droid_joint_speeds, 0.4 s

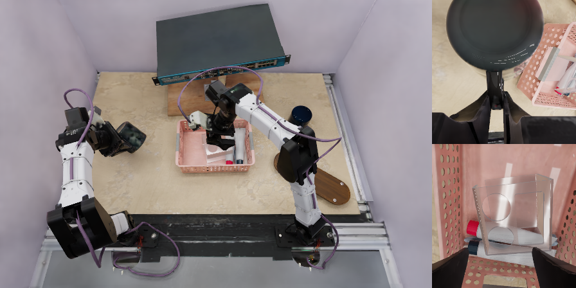R joints 39 121 115 -73 -16 -57, 322 -17 130, -7 32 -94, 99 14 -2, 71. L joints 20 70 58 -48 24 -21, 276 318 162, 54 -23 -81, 42 -76 49, 14. Camera -160 17 970, 48 -1 -88, 0 -100 1

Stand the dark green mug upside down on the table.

[0.00, 0.00, 0.00, 0.00, 0.00, 0.00, 0.20, 0.12, -0.01, -0.32, 0.57, -0.24, 0.26, 1.00]
